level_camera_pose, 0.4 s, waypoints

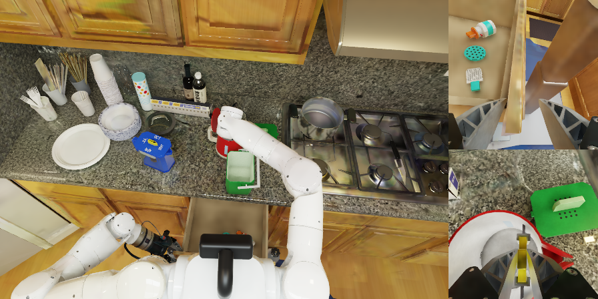R 67 995 744, 14 87 48, 96 -1 -27, 9. L -169 1192 256, 70 69 -19, -8 -19 -98, 40. Camera 1113, 1 83 55, 100 -1 0
R517749436514587548596499473009 L458798314570569481492481402040

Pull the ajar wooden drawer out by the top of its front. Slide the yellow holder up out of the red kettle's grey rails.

R517749436514587548596499473000 L461797315572567481490483402040
